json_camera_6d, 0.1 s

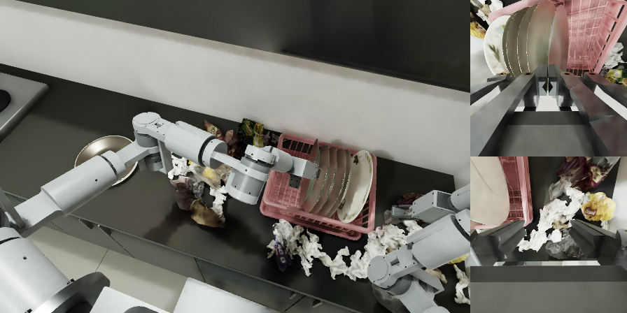R 484 189 798, 5 43 90, 95 26 -18, 67. L 224 47 843, 51 15 85, -81 -24 53, 2. Camera 981, 0 -56 -83
{"right": {"position": [0.484, 0.189, 0.798], "rotation": [0.314, -0.864, 0.393, 0.948, 0.264, -0.178], "gripper": 0.067}, "left": {"position": [0.224, 0.047, 0.843], "rotation": [-0.280, 0.960, 0.001, -0.813, -0.238, 0.531], "gripper": 0.002}}

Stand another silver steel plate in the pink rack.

{"right": {"position": [0.484, 0.186, 0.797], "rotation": [0.316, -0.865, 0.390, 0.947, 0.265, -0.180], "gripper": 0.068}, "left": {"position": [0.222, 0.050, 0.849], "rotation": [-0.282, 0.959, -0.001, -0.814, -0.239, 0.529], "gripper": 0.000}}
